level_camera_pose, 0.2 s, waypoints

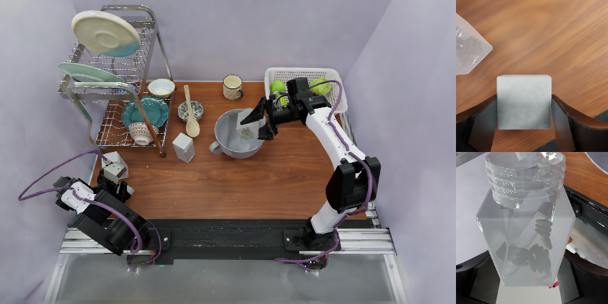R 71 682 464, -90 44 5, 40 85 -35, 57. L -391 906 329, 34 72 61, 88 0 -48, 57. Camera 965, 1 88 48, 100 -1 0
R518670366410544505540585465057 L402726332534572561588500452057

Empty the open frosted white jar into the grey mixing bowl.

R518667370407535491531563429015 L403734332536569562586500450016
